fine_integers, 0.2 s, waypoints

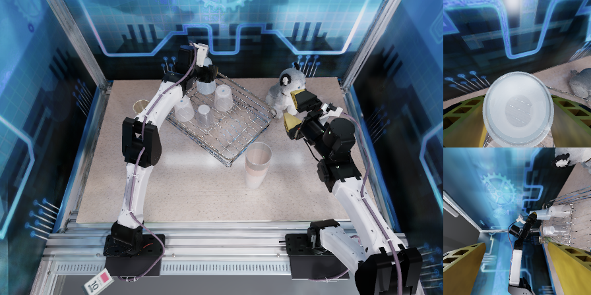R 333 -195 343, 87 49 0, 0 0 -100, 93. L 637 78 211, 81 -30 -50, -34 -94 1, 69. Camera -173 3 961, 51 1 -86, 0 -100 -1
33312,-19456,34285,-14081,8302,-8266,9274,63693,7849,21114,25404,-4441,14590,6920

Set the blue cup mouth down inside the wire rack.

33313,-19456,34287,-14080,8304,-8264,9300,63534,8626,20704,25649,-4260,14471,5450
